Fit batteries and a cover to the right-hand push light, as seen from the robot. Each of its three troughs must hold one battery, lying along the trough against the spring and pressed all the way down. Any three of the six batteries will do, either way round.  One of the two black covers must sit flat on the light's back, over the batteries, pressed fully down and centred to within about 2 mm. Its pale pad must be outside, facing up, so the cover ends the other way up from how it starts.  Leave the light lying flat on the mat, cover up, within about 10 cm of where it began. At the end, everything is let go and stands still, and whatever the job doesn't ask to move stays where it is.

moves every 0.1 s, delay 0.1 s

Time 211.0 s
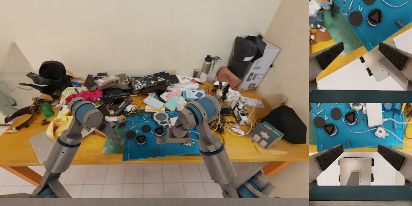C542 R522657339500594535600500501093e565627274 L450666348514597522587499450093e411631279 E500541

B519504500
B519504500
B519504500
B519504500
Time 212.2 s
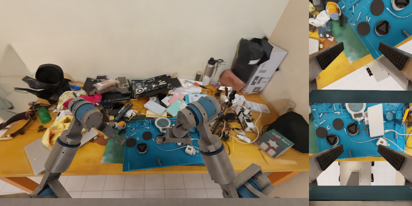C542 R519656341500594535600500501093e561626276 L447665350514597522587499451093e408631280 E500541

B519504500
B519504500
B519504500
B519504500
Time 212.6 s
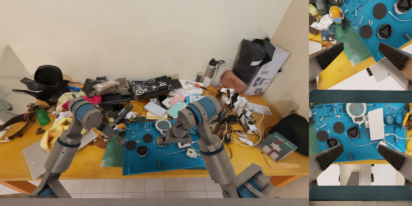C543 R520655342500594535600500501093e563625277 L448664350514597522587499450093e409630281 E500541

B519504500
B519504500
B519505500
B519505500
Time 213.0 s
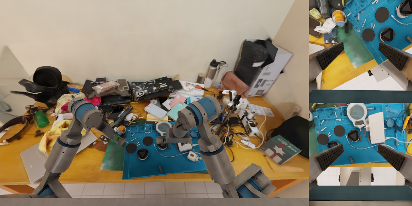C542 R522657342500594535600500500093e564627277 L450666352514597522586499449093e410631283 E500541

B519505500
B520504500
B520504500
B520504500
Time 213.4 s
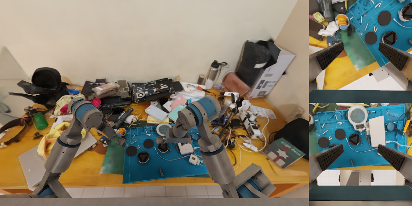C542 R521653348500594535600500500093e564623283 L449662357514597522587499450093e410627288 E500541

B519504500
B519504500
B519504500
B519504500
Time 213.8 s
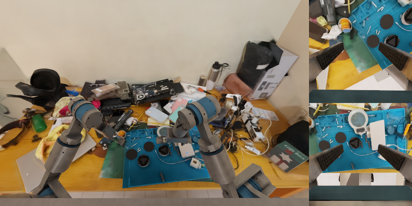C542 R520660347500594535600500501093e563630282 L448669355513597522587499451093e410635286 E500541

B519504500
B519505500
B519505500
B519505500
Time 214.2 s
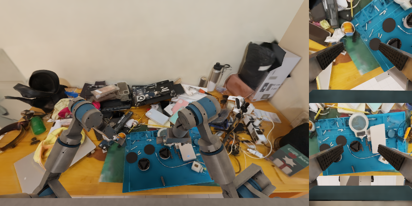C542 R518656342500594535600500500093e561626277 L446665351514597522587499450093e407630282 E500541

B519504500
B519504500
B519504500
B519504500
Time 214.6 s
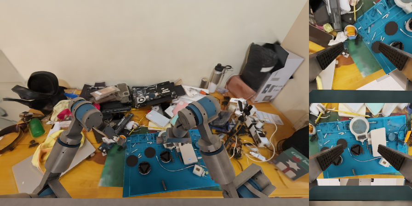C542 R521656342500594535600500501093e564626277 L449665351514597522587499450093e410630281 E500541

B519504500
B519504500
B519504500
B514504500
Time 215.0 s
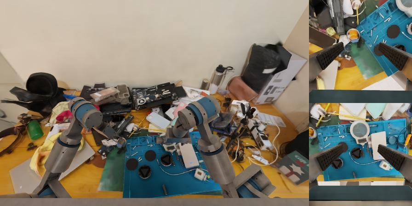C542 R521655344500594535600500501093e563625279 L449664353514597522587499450093e410630284 E500541

B510503500
B505502500
hold
hold
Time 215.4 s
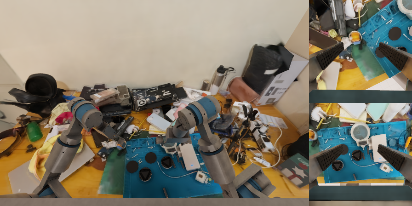C542 R521656341500594535600500500093e563626277 L449665350514597522587499450093e410630281 E500541

hold
R500503501499499499500e500499502
R501511504496497498500e501497506
R503521509492495497500e503495510
R504529511489494497500e504492514
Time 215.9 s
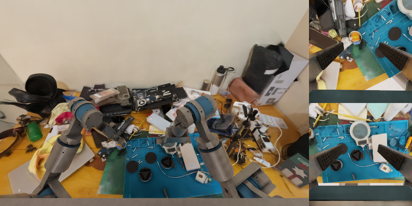C542 R521659342501595530600498503093e564625278 L449665350514597522587499450093e410630281 E500541

R505532511488494498500e505491515
R506533509487493499500e506490516
R507532506487494500500e506489516
R506527503488496500500e505490514
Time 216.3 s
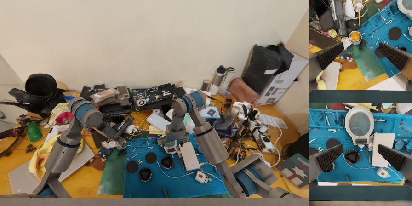C542 R523672346502599514599496513093e566622284 L449664350514597522587499450093e410630281 E500541

R504520501491497501500e503491511
R502511501495498501500e502495506
R501504501e501498503
hold
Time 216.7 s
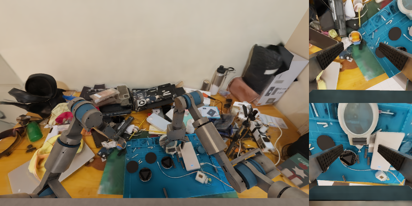C542 R525681347501600501598499518093e567618288 L449664350514597522587499450093e410630281 E500541

hold
hold
hold
R499501500500500500463
R499503500500500500463
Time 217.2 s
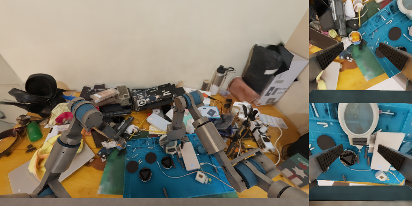C542 R525681347501600500598499518087e567618288 L449664350514597522587499450093e410630281 E500541

R500503500500500500474
R500504500500500500493
R499504501
R499504500e507500504
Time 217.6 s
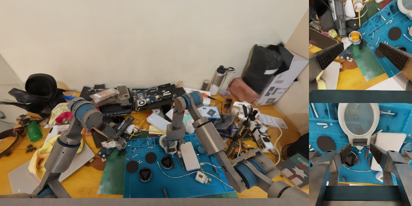C542 R525682347500600501598499518054e568618288 L449664350514597522587499450093e410630281 E500541

R500503500e508500504
hold
hold
hold
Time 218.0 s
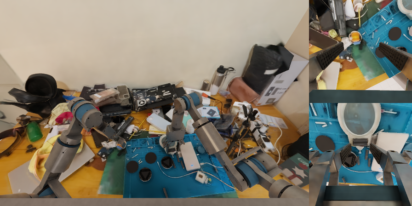C542 R525683347500600500598499519054e569618289 L449664350514597522587499450093e410630281 E500541

hold
R500501500
R499502500500499501500
R499503500
R500504500
R500504500
R500504500
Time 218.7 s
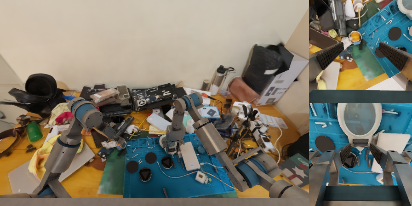C542 R525684347500600501598500519054e570619289 L449664350514597522587499450093e410630281 E500541

R500503500500500500486
R500501500500500500486e504499503
R500500500500500500490e504498504
hold
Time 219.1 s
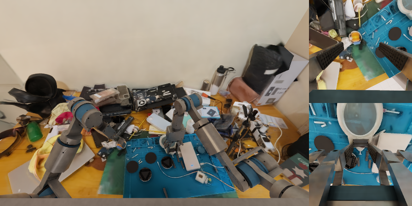C542 R525685347500600501598500520042e570619289 L449664350514597522587499450093e410630281 E500541

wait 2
R500498500
R500495500
R500491500
R500487500
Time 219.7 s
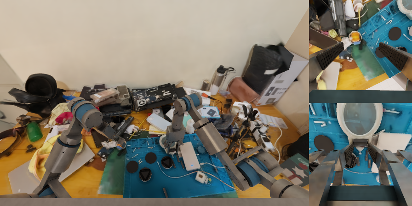C542 R525684347500600500598500520042e571619290 L449664350514597522587499450093e410630281 E500541

R500487500
R500494500
hold
hold
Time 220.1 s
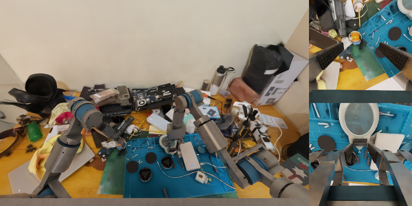C542 R525681347500600501598500520042e570618291 L449664350514597522587499450093e410630281 E500541

hold
R497500494500506500500
R494500489500512500500
R494500490499510499500
R493500490499510500500
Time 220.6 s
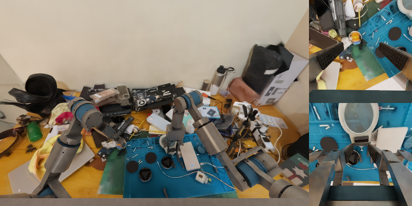C542 R524680345500600501600500509042e569619289 L449664350514597522587499450093e410630281 E500541

R492500489500512500500
R494501490500510500500
R494500490500511500500e501503498
R493500488500512500500e501503498
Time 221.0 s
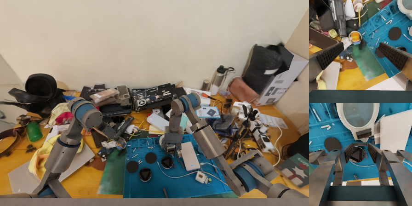C542 R521680341500600500600500494042e566620286 L449664350514597522587499450093e410630281 E500541

R494500490500510500500
R495501491500510500500
R495500491500509500500
R495500491500508499500
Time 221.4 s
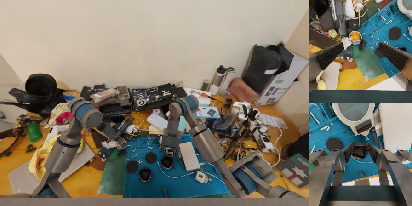C542 R518680336500600500597500475042e566621284 L449664350514597522587499450093e410630281 E500541

R495500493500507499500e502500502
R495500494500507500500e505500503
R497500495500506500500
R497500494499506500500
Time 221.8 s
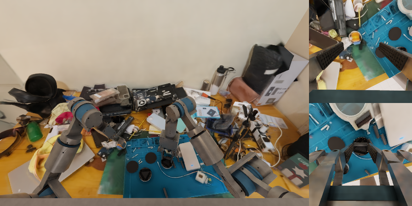C542 R516680333500600500593500464042e565622284 L449664350514597522587499450093e410630281 E500541

R497501494500505500500
R497500495500504500500
R498500496500504500500e505500504
R499500497500503500500e507499506
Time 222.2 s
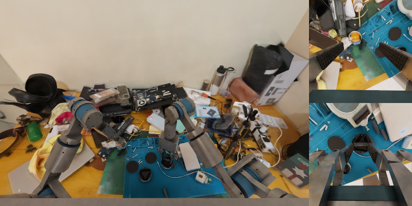C542 R515680331500600500590500457042e565622282 L449664350514597522587499450093e410630281 E500541

R499500498500503500500
R498500497500503500500
R498500497500503500500
R498500498500503500500
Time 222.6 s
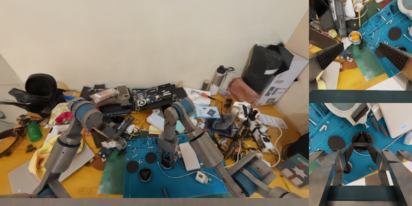C542 R514680330500600500588500452042e566622283 L449664350514597522587499450093e410630281 E500541

R498500497500503500500e505499505
R498500497500503500500e507499506
R499500498500503500500
R499500497500503500500
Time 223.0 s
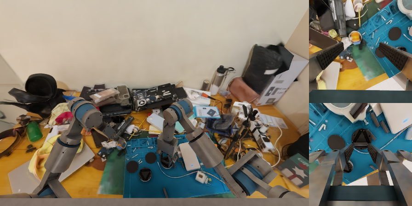C542 R513680329500600500585500448042e567622284 L449664350514597522587499450093e410630281 E500541

R498500497500503500500
R498500497500503500500
R498500497500503500500e504499504
Re505498505
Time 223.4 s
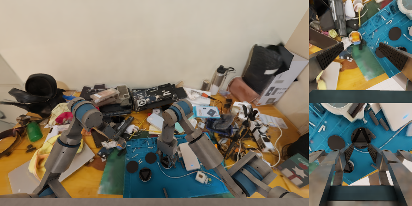C542 R513681327500600500583500444042e566622283 L449664350514597522587499450093e410630281 E500541

hold
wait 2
R500502500
R500503500
R501503501500499500500
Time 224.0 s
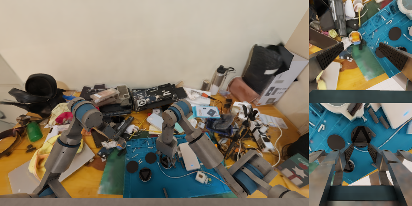C542 R512681327500600500582500443042e567622284 L449664350514597522587499450093e410630281 E500541

R501503501
R500502500
R500503500e507499505
R500503500e509499506
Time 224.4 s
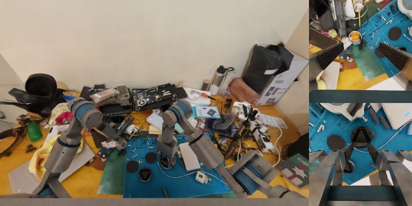C542 R512682327500600500582500443042e568622284 L449664350514597522587499450093e410630281 E500541

R501502500
R500501500500500500512
R500501500500500500512
R500500500501500500509
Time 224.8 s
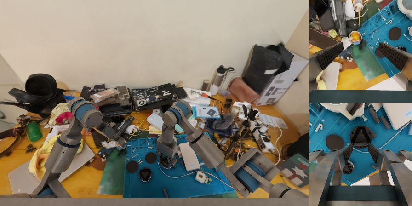C542 R513683327500600500583500444048e570622286 L449664350514597522587499450093e410630281 E500541

hold
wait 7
R500498501
R500496501
R500498500499477500470
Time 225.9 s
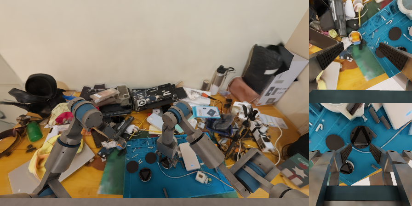C542 R513683327500600500583500444052e570622286 L449664350514597522587499450093e410630281 E500541

R499499500499455500470
R500500501500451500480
R501500500501451500500
R501500500500450500500
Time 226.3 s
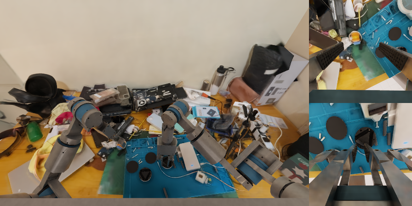C542 R512682327500600500600500494021e573620290 L449664350514597522587499450093e410630281 E500541

R500500501500450500500
R500499502500451500500
R501499501500450500500e504495506
R500500495500473500500e499503497
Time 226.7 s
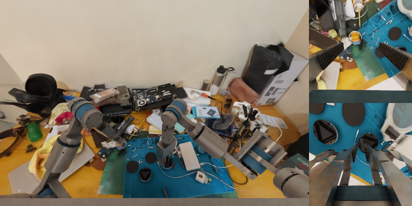C542 R513682327501600500567499574021e578616296 L449664350514597522587499450093e410630281 E500541

R499502489500496500500
R499501492
R498502498
R497504502
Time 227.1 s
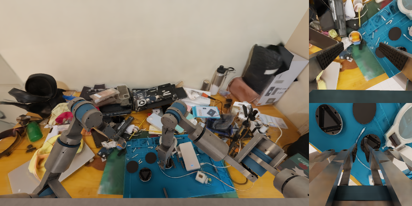C542 R512682325500600501556499583021e578617295 L449664350514597522587499450093e410630281 E500541

R497504502e493504494
R497503501e493505493
R498504500
R499505500
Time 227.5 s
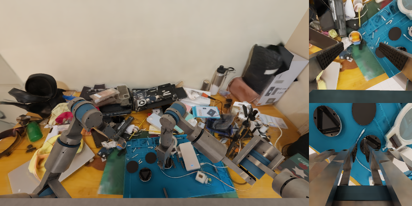C542 R511684325501600501557499582021e576618293 L449664350514597522587499450093e410630281 E500541

R499505500
R499505500
R499503501
R499501501
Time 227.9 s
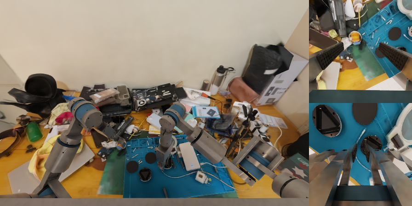C542 R511685325501600500557499582021e576618293 L449664350514597522587499450093e410630281 E500541

R500495501
R500489501
R500492501e495500498
R499492500500500500509e494501497
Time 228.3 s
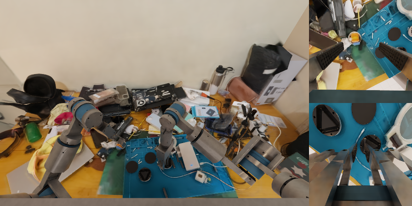C542 R511683326501600501557499582021e576618293 L449664350514597522587499450093e410630281 E500541

R500488499500501500509
R500486500500500500506
R500491500
R499497500
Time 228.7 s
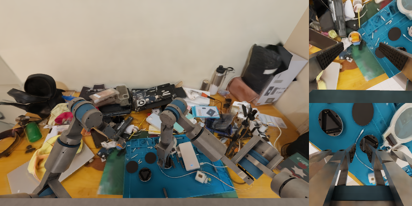C542 R511679326501600500557499582029e574617293 L449664350514597522587499450093e410630281 E500541

hold
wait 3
R500501496500502500500e500503497
R501505485500507499500e499509490
R501508473500513499500e498517481
